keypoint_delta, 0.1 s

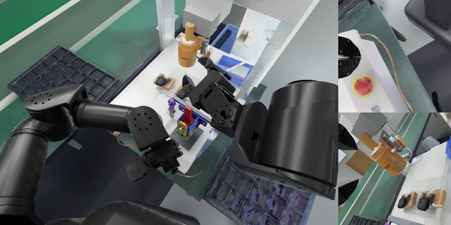R 70 379 312, -20 44 87, -64 62 -46, 46. L 19 703 127, 18 98 9, -42 0 91, 0. Camera 711, 0 90 44, 100 0 0

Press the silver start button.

R500500500503498501497503497 L501503501499500500499500500
